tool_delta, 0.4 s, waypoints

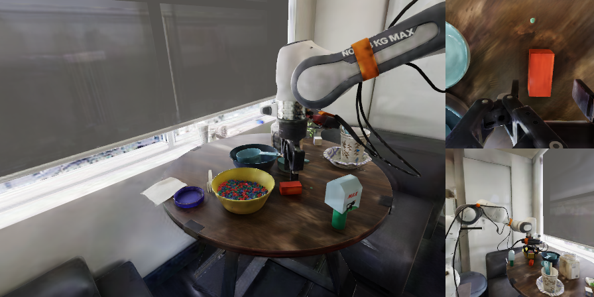R 173 338 590, 0 100 -1, 0 -1 -100, 62. Camera 405, -3 38 92, 100 8 0

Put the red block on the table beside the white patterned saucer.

R501499550501499497500
